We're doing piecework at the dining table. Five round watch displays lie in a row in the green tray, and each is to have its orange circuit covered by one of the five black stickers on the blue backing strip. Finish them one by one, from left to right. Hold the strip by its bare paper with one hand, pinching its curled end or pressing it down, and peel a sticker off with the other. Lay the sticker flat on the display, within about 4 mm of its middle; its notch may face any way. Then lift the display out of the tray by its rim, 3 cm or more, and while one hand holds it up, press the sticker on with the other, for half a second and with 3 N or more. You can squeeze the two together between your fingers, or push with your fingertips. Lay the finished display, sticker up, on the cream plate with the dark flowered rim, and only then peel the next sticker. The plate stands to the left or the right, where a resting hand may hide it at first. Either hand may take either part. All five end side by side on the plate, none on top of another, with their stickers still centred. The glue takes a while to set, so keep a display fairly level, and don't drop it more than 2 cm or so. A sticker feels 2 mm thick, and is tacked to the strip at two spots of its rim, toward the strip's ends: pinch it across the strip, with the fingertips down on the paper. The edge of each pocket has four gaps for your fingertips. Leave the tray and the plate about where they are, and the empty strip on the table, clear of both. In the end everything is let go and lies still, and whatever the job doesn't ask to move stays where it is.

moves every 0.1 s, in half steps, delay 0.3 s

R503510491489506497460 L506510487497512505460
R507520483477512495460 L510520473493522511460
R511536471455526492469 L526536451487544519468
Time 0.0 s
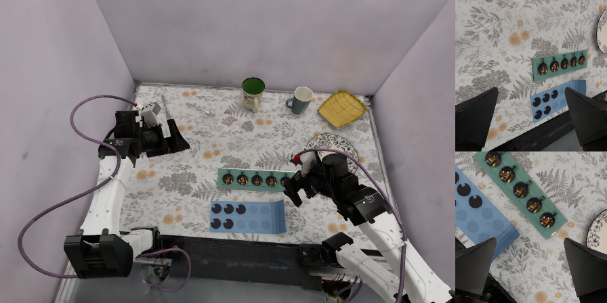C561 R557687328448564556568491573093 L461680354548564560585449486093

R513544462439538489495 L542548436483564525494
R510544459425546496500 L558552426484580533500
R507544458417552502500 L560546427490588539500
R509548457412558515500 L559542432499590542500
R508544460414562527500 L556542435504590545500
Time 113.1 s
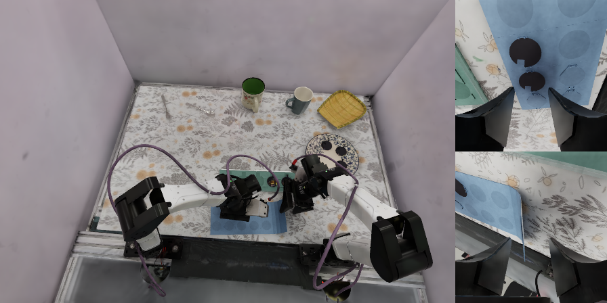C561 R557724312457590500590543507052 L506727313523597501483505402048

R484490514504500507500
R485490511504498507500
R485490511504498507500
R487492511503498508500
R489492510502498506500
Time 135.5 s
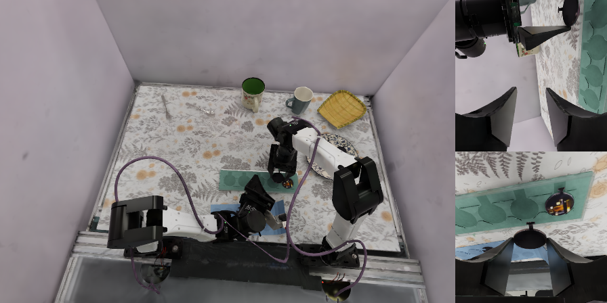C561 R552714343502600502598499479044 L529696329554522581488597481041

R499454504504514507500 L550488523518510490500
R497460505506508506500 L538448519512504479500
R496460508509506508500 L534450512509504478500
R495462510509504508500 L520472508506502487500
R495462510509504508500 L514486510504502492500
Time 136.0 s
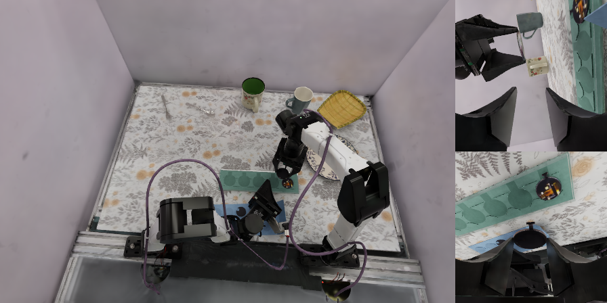C561 R555707342503600500592497462044 L541705331565510576485599500041

R495464510509504508500 L512488511504500494500
R496476506506502506500 L512490511503500495500
R498490501 L511490509
L508494506
R500506500 L505498503
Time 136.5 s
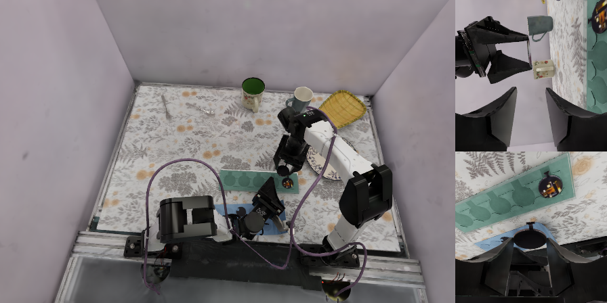C561 R554702343500600504592501460044 L542702331566506575489599502041

R501506502 L502500499
R501506502
R501506502
R501506502
R501506502
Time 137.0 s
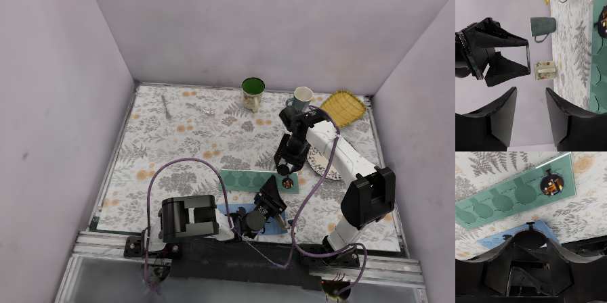C561 R554701343499600504592503460044 L543701332566504575491600502041

R501506502
R500506500
R500504500
R500504500 L508502506500498500523
R500504500 L517502513499498498523
R500504500 L525506519499496498516
R500504500 L527514525499496498500
L527516525499496498500
L529510524501496497500
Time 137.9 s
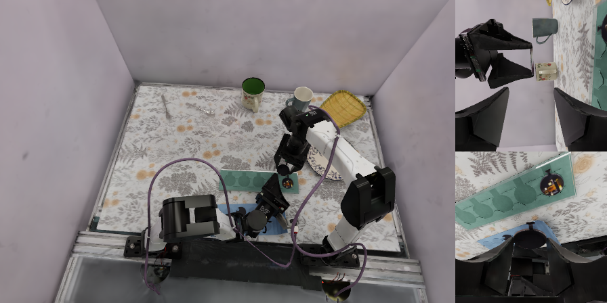C561 R554701343499600504592502460044 L545700333566503575493600503064

L528502520501496496500
L525498519501496496500
L518500515
L513508513500498500500
L505514509
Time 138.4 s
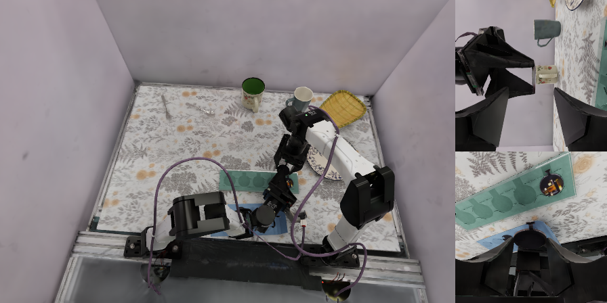C561 R554702343499600504592502460044 L552700338563499577497600503064

L502516506
L501514502
L500510500
L500510500
L500510500
